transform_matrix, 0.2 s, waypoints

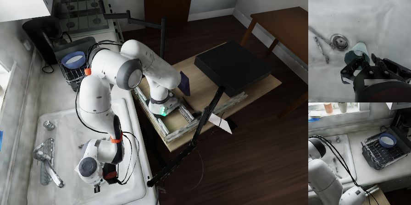R 531 244 -76, 15 -9 -98, 24 97 -5, 32. Camera 336 534 922, -28 -49 -82, -87 49 0
matrix: -0.959 0.241 0.151 0.531 0.229 0.969 -0.092 0.244 -0.168 -0.053 -0.984 -0.076; gripper: 0.032

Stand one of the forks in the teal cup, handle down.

matrix: -0.957 0.242 0.162 0.535 0.232 0.970 -0.079 0.245 -0.176 -0.038 -0.984 -0.070; gripper: 0.036
